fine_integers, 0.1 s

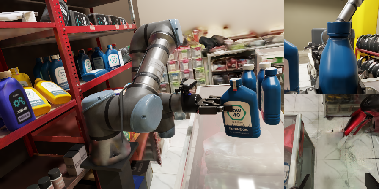R 376 -456 408, 46 -2 -89, -1 -100 2, 87. L 154 -32 114, -25 -97 0, -97 25 2, 55. Camera -551 8 391, 89 36 -28, 32 -93 -16
37604,-45637,40755,30281,-68,7411,8742,15385,-3184,11403,10286,-13042,10086,5509

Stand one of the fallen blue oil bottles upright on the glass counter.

37604,-45637,40755,30281,-68,7411,8745,15386,-3185,10971,10283,-13044,10082,1518
